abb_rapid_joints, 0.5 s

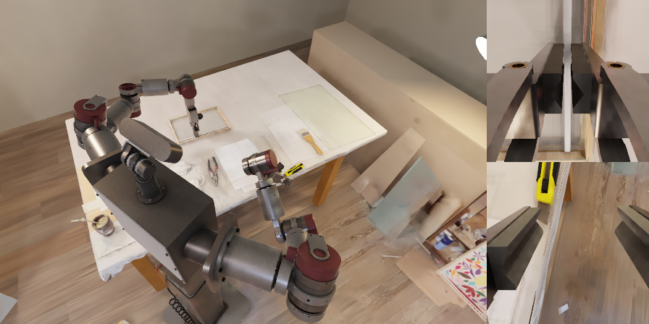R joints 152 -105 -118 -70 -13 106 55, 487 -114 112, 63 -13 -77, -24 -97 -2, 52. L joints 18 48 -12 -62 -82 81 -7, 498 458 26, 0 -1 -100, -48 -88 1, 5. Camera -220 -413 1154, 50 37 -78, 60 -80 0
T_ROB_R: MoveAbsJ [152.0,-104.8,-117.5,-70.0,-13.3,105.8,55.3], vmax, fine, tool0;
T_ROB_R: g_MoveTo 51.9;
T_ROB_L: MoveAbsJ [17.9,48.4,-12.2,-62.3,-82.1,81.1,-6.9], vmax, fine, tool0;
T_ROB_L: g_MoveTo 4.8;

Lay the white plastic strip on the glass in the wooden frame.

T_ROB_R: g_MoveTo 52.1;
T_ROB_L: MoveAbsJ [18.4,48.4,-12.0,-62.3,-81.9,80.6,-6.5], vmax, fine, tool0;
T_ROB_L: g_MoveTo 19.7;
